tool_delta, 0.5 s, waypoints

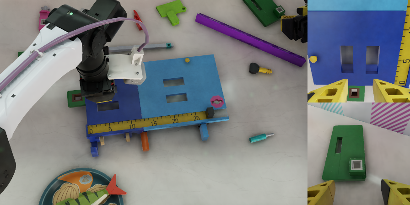R 398 812 617, -45 50 74, 86 0 51, 50. L -82 755 370, 10 99 5, 15 4 -99, 27. Camera 859, 4 91 41, 100 -4 0

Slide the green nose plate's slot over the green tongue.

R500495520500500500501 L500500500500500500499
